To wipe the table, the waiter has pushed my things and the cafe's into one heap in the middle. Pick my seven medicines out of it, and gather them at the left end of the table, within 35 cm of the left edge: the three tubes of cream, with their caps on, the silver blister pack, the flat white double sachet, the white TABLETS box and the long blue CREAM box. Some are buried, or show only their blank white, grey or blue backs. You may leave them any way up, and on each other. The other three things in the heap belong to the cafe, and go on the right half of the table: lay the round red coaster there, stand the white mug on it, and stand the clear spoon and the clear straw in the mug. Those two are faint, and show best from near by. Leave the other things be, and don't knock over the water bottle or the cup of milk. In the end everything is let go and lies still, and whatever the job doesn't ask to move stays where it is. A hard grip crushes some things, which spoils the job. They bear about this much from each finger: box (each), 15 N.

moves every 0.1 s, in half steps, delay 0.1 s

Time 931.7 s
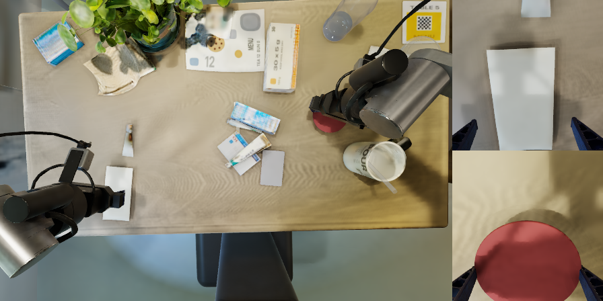C593 R564669265501600505595500467089e597557226 L420660219501600504599500488083e385550181

R500524498
R502520498e501520494
R502518498e501518494
R500510498
R498510500
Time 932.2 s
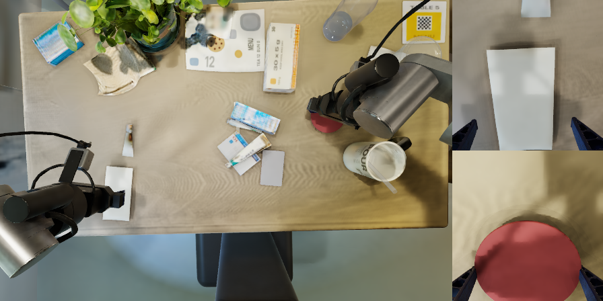C593 R564674264502600505595500467089e596561226 L420660219501600504599500488083e385550181

R500514500
R500514498
R500508498502500500515
R500504500502498500515
R501504496500498500512
